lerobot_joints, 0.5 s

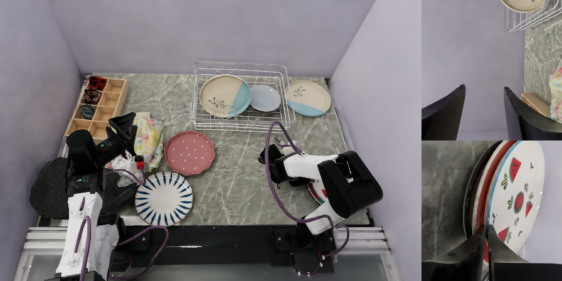R joints 24 91 32 -32 59 17, 211 -361 45, 36 -78 -51, -8 -57 82, 7. L joints 10 40 30 -3 54 93, 282 240 277, 70 -70 -12, -17 0 -99, 50. Camera -187 50 964, 51 -4 -86, -1 -100 4
{"right_j1.pos": 23.8, "right_j2.pos": 90.5, "right_j3.pos": 31.9, "right_j4.pos": -31.7, "right_j5.pos": 59.1, "right_j6.pos": 17.1, "right_grip.pos": 8, "left_j1.pos": 9.5, "left_j2.pos": 40.1, "left_j3.pos": 30.4, "left_j4.pos": -2.8, "left_j5.pos": 54.1, "left_j6.pos": 93.1, "left_grip.pos": 58}

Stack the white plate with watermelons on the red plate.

{"right_j1.pos": 26.9, "right_j2.pos": 88.7, "right_j3.pos": 35.9, "right_j4.pos": -42.0, "right_j5.pos": 57.5, "right_j6.pos": 22.5, "right_grip.pos": 34, "left_j1.pos": 9.5, "left_j2.pos": 40.1, "left_j3.pos": 30.4, "left_j4.pos": -2.8, "left_j5.pos": 54.1, "left_j6.pos": 93.1, "left_grip.pos": 57}
